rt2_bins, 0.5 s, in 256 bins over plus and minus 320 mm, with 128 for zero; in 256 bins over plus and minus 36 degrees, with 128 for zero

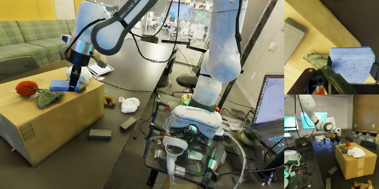R 587 217 356, 24 15 -96, -54 84 -1, 59. Camera 180 661 691, 17 -84 -52, -95 -28 15

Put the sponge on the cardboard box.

0 180 107 131 128 129 103 198
